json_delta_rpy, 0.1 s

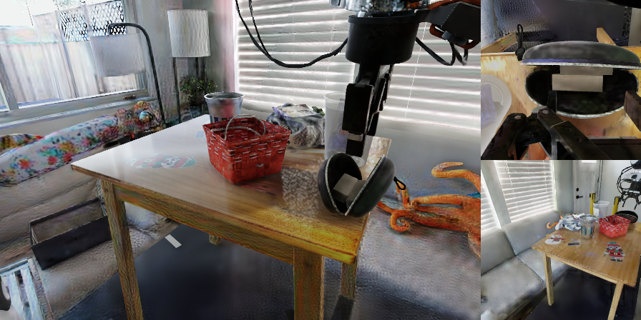R 498 -268 108, 11 6 -99, -97 -22 -12, 71. Camera 106 -439 248, 61 69 -39, 74 -67 -2

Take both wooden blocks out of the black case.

{"arm": {"position": {"x": -0.1, "y": 0.1, "z": -0.5}, "rotation": {"roll": 0.0, "pitch": 0.1, "yaw": 0.2}}}
